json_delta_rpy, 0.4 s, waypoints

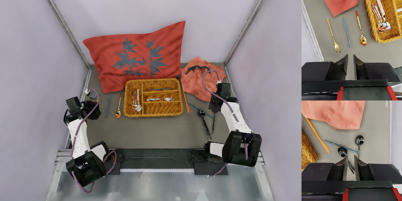R 275 -357 106, 50 -15 -86, -28 -96 1, 20. L 235 355 137, 68 -19 -71, -25 -97 1, 19. Camera -165 -2 963, 50 4 -86, 0 -100 -4

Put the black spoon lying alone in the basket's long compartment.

{"right": {"position": {"x": -9.6, "y": -39.6, "z": -28.5}, "rotation": {"roll": 1.4, "pitch": 1.8, "yaw": 1.6}, "grip": 0.23}, "left": {"position": {"x": -0.1, "y": -0.1, "z": -0.2}, "rotation": {"roll": 0.0, "pitch": 0.1, "yaw": -0.1}}}
